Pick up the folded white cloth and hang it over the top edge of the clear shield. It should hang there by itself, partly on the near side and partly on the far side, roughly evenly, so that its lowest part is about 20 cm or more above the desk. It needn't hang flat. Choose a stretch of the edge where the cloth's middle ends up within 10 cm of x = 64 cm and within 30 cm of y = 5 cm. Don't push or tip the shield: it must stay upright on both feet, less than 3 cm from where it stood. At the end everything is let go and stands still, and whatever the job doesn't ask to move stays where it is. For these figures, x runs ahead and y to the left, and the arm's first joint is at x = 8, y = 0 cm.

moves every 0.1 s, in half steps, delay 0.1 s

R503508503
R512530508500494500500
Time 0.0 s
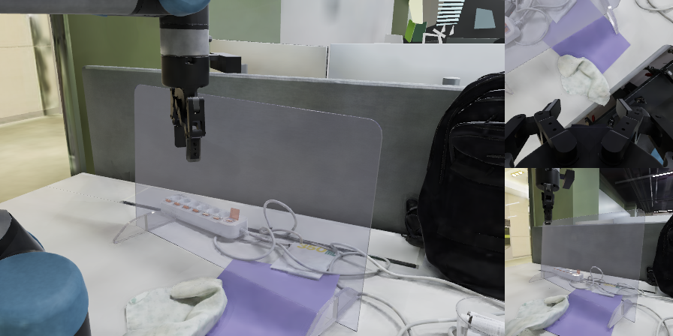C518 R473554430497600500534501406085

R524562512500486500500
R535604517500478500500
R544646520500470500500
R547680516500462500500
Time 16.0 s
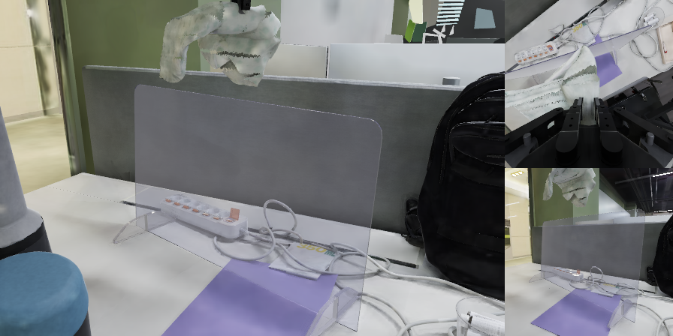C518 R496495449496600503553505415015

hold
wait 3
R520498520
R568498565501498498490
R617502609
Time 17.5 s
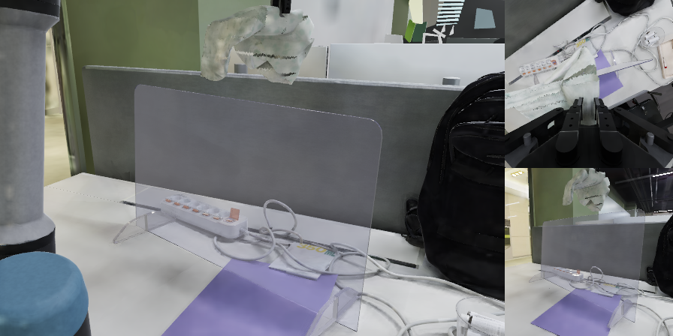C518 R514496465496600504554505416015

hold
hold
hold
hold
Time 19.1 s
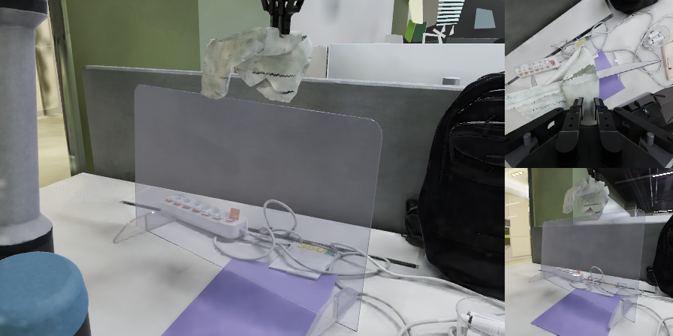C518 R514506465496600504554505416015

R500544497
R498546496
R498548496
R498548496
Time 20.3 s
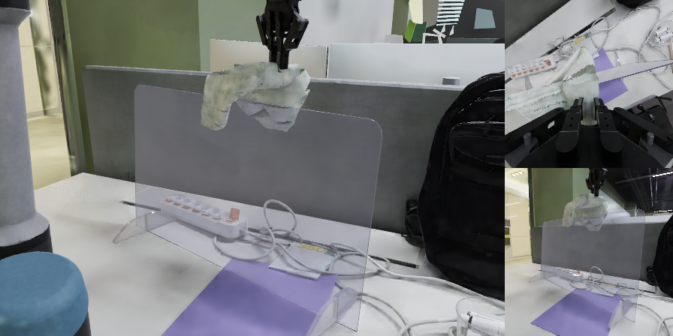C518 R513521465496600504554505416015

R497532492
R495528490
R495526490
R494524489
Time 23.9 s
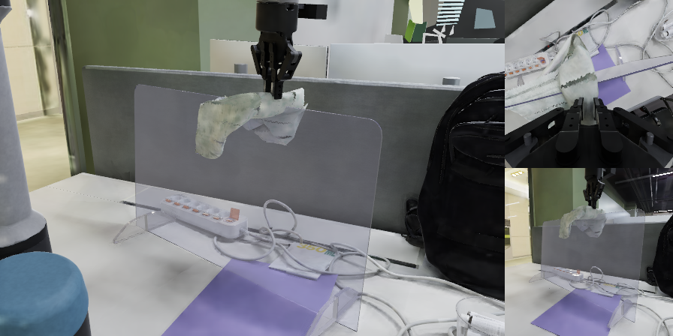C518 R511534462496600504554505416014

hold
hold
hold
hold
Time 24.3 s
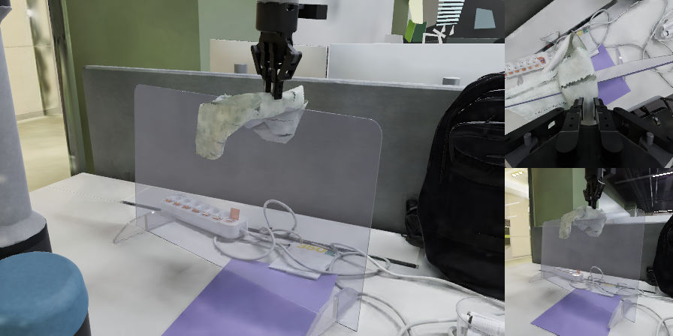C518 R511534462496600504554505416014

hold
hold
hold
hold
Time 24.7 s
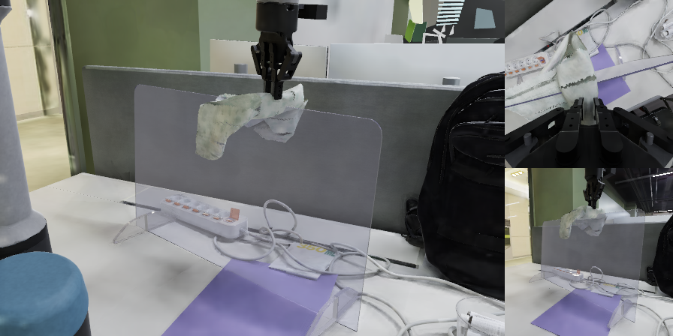C518 R511534462496600504554505416014

hold
hold
R500492500
R500482500
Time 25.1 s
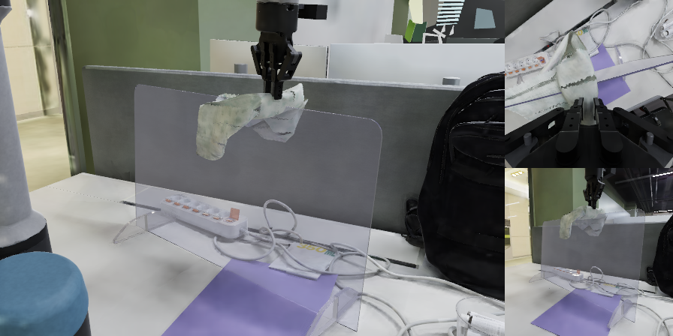C518 R511534462496600504554505416014

R500470500
R502460501
R502464501
R503472503
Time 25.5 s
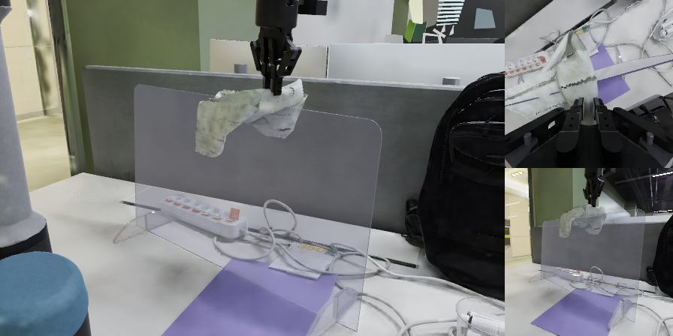C518 R510532461496600504554505416014

R503482503
R503488503
R503492503
R503494503
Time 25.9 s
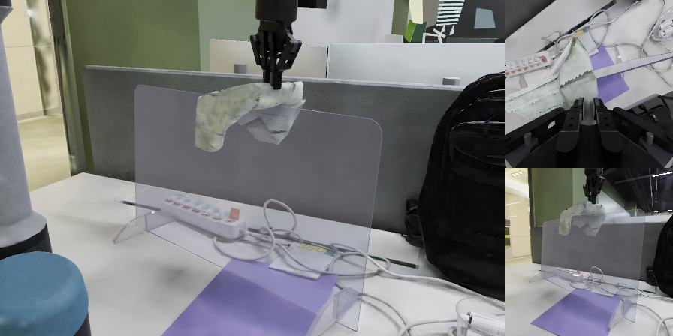C518 R510529461496600504554505416014

R503496503
R503498503
hold
hold
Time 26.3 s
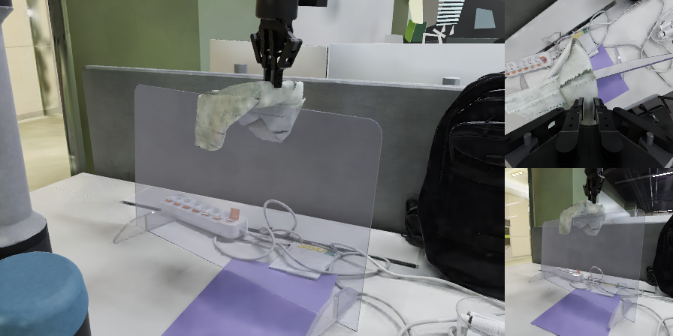C518 R511529462496600504554505416014

hold
hold
hold
hold
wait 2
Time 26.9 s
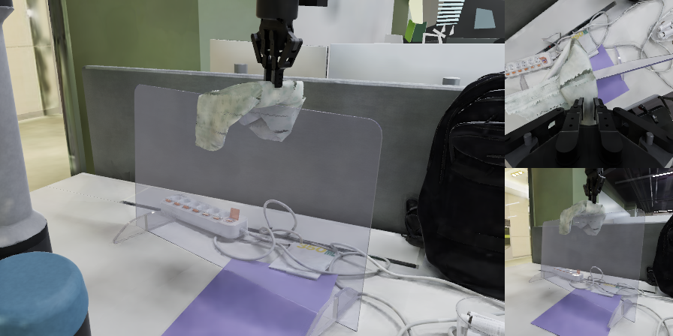C518 R511529462496600504554505416014

hold
hold
hold
hold
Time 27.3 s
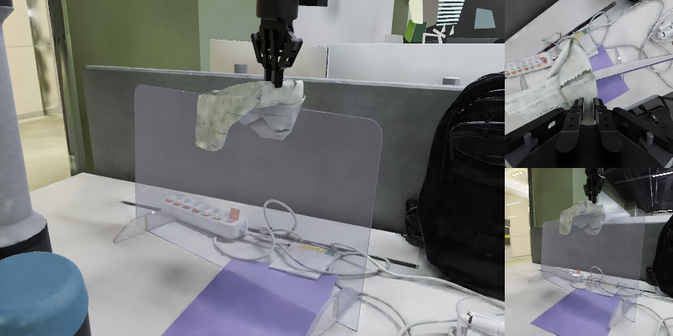C518 R511529462496600504554505416014

hold
hold
hold
hold
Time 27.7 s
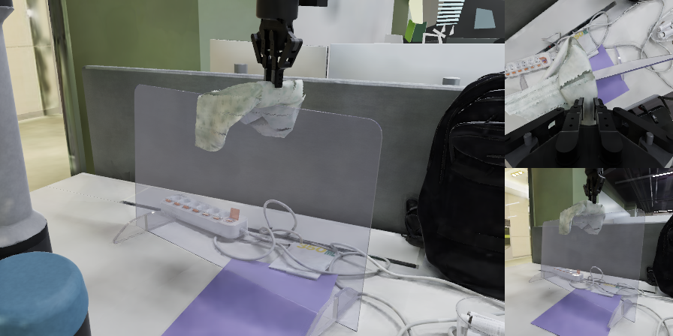C518 R511529462496600504554505416013

hold
hold
hold
hold
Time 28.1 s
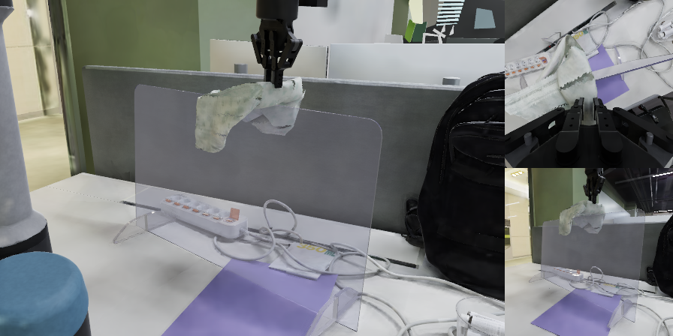C518 R511529462496600504554505416013

hold
R500498500500500500493
hold
hold
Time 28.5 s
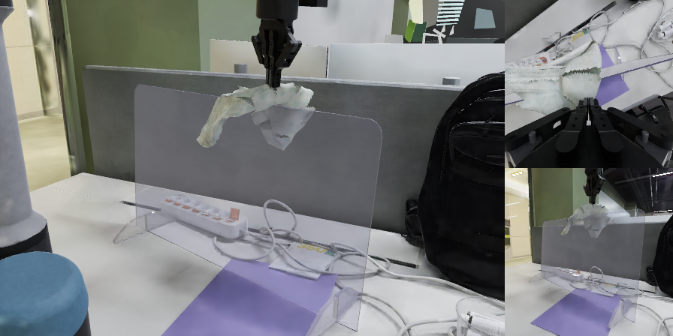C518 R511529462496600504554505416001

hold
hold
hold
hold
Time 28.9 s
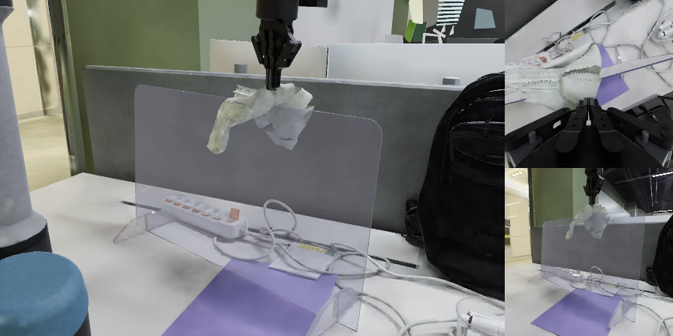C518 R511529462496600504554505416001

hold
hold
hold
hold
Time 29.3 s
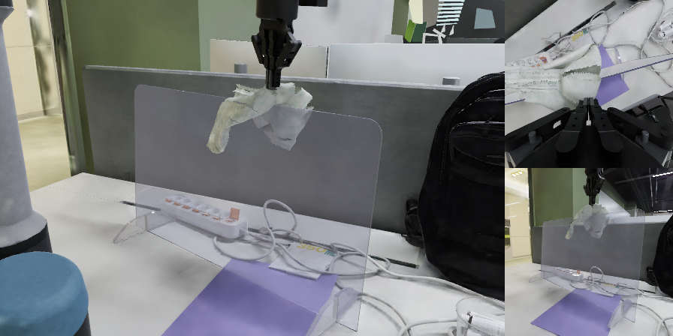C518 R511529462496600504554505416001

hold
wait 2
R500502500500500500540
R500502500500500500540
R500502500500500500540
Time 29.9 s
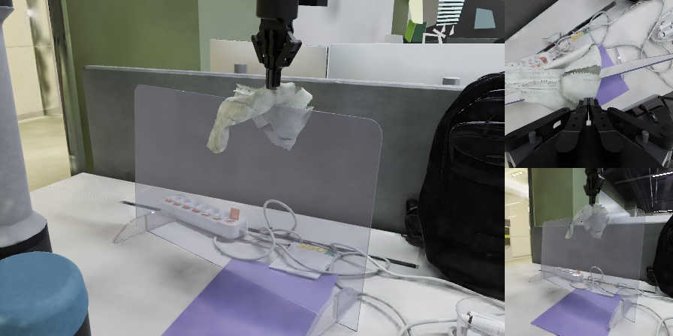C518 R511529462496600504554505416001

R500502500500500500540
R500502500500500500540
R500502500500500500540
R500502500499500502540
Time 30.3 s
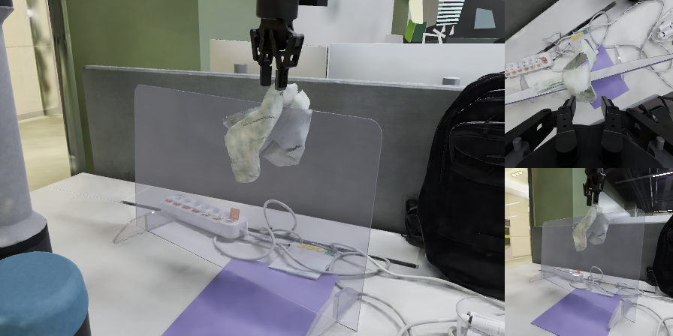C518 R511529462496600504554505416041

R500502500499500502540
R498502499499500502536
R500500500500500500524
R500498500500500500510
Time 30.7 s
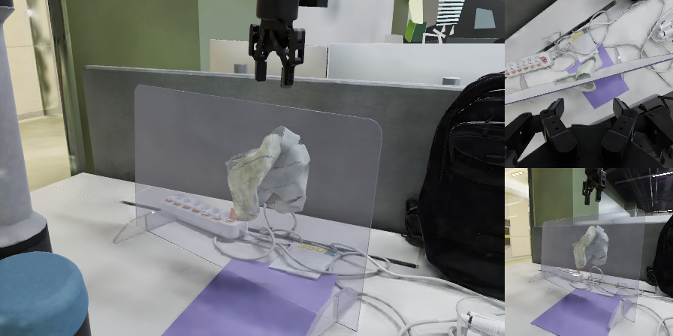C518 R511529462496600504554505416078

hold
hold
hold
hold
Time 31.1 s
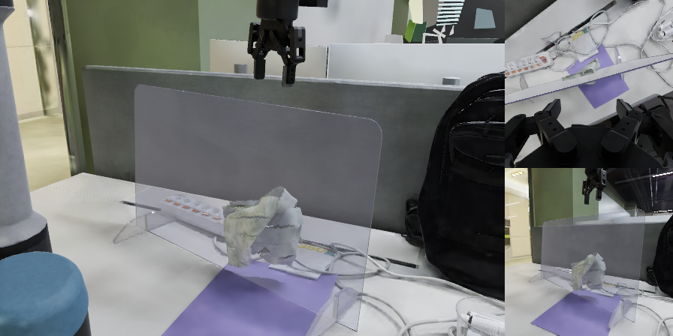C518 R511529462496600504554505416085

hold
hold
hold
hold
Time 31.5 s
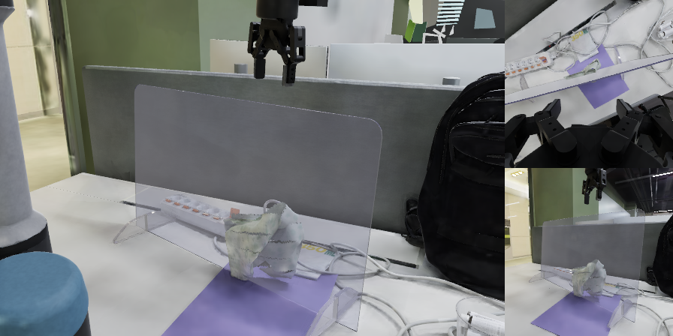C518 R511529462496600504554505416085

hold
hold
hold
hold
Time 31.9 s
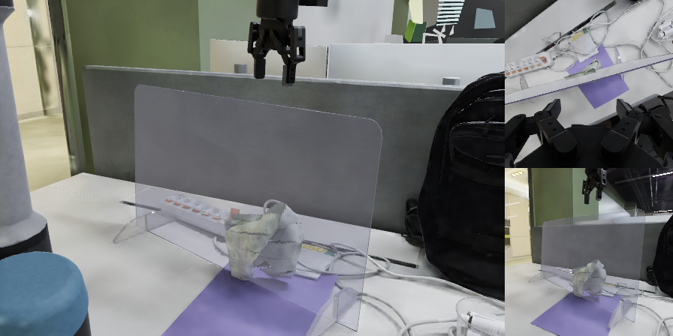C518 R511529462496600504554505416085

hold
hold
hold
hold
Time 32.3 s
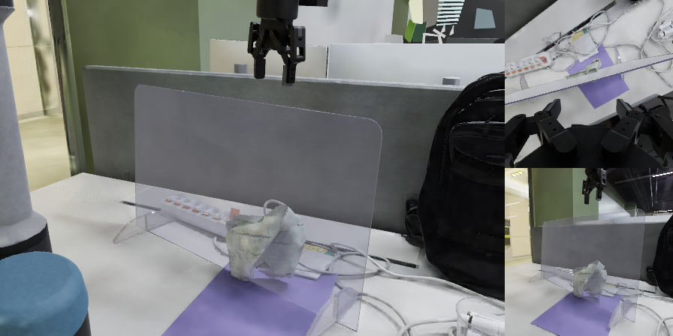C518 R511529462496600504554505416085

hold
hold
hold
hold
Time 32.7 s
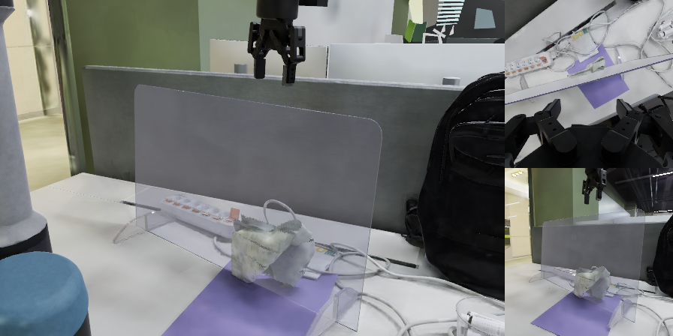C518 R511529462496600504554505416085

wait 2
R501502498
R501506496502498501500
R504510490502494504500
R506516481505488507500
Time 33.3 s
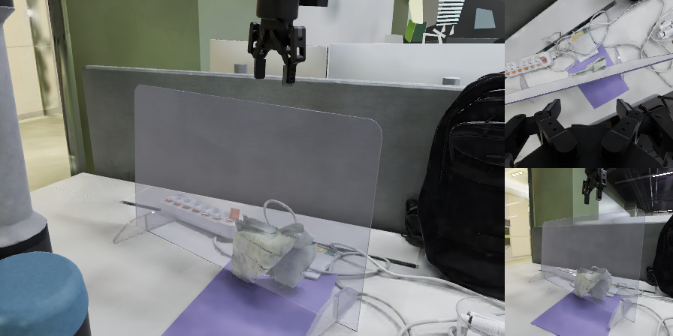C518 R511529461496600504554505416085

R507520474505484510500
R509526465508478512500
R510530458511474515500
R511536451515470516500
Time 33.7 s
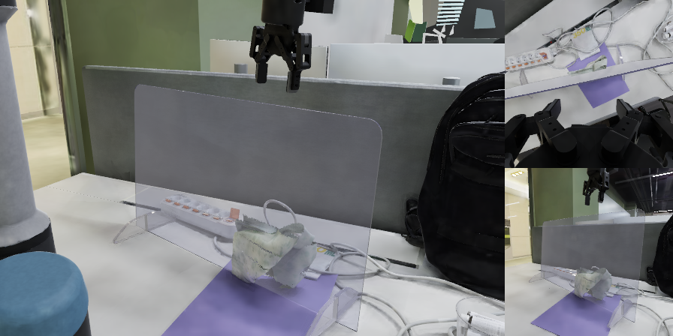C518 R512531459492600505559509420085

R512540447518468519500
R510542443524464518500
R510544440527462518500
R510544440532460518500
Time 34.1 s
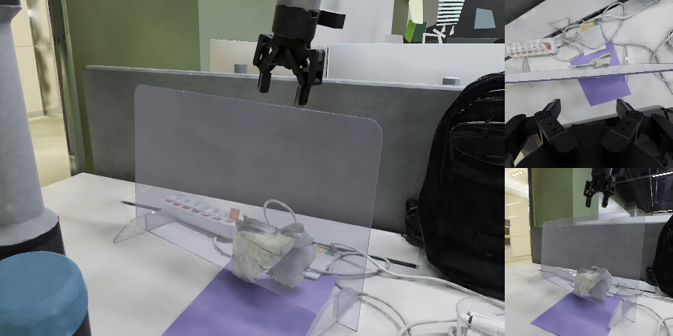C518 R514536453483598511568519429085

R510544437537460516500
R510544437542460513500
R510544437545460510500
R508542438549460505500
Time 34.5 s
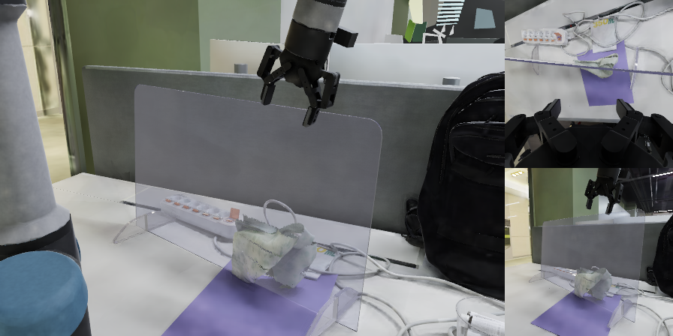C518 R515542446474594521577533445085

R510540440551462502500
R510538443555464497500
R512536444556466493500
R512532447559470487500
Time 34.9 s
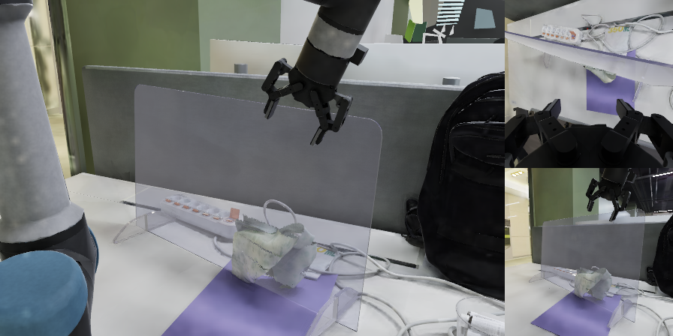C518 R517547438468588535583544467085

R513530448557472483500
R513528451558476479500
R515524455556478475500
R517522456553482472500
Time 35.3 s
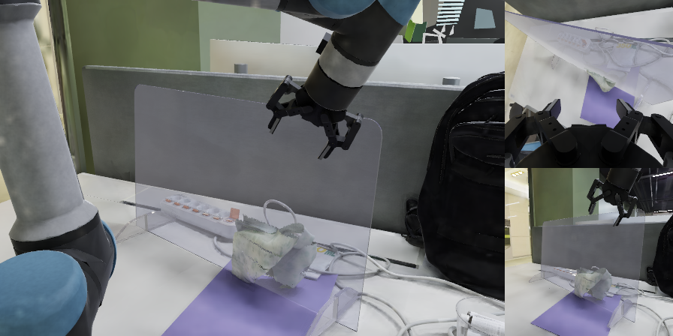C518 R519551432467579551589545488085

R517520459550486469500
R517518462546488468500
R517516465543490469500
R516512466537494469500
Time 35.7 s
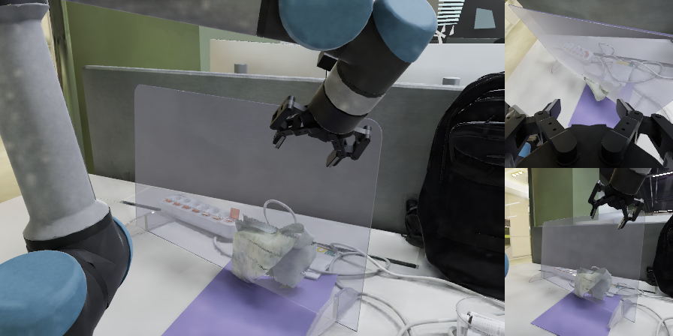C518 R521553427472570565594535503085

R515510471533496471500
R514508475529498472500
R511508478524498476500
R510506482518498479500
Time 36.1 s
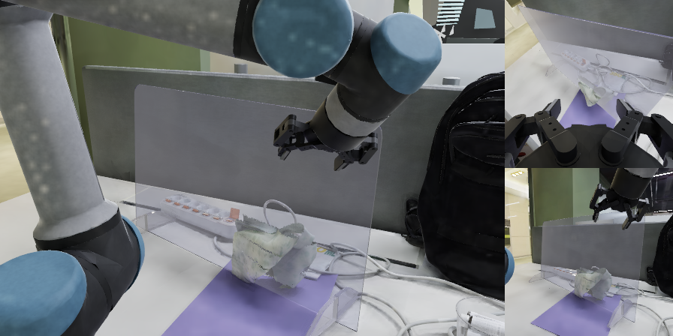C518 R524555423479563575597522509085

R506504487513500485500
R502502491508500491500
R500500497504500495500
R498500499
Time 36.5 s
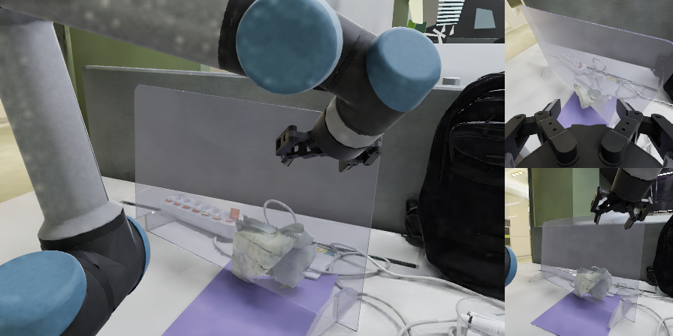C518 R525555421482560578598515511085

hold
hold
R505524504504496498500
R517588514511488496500
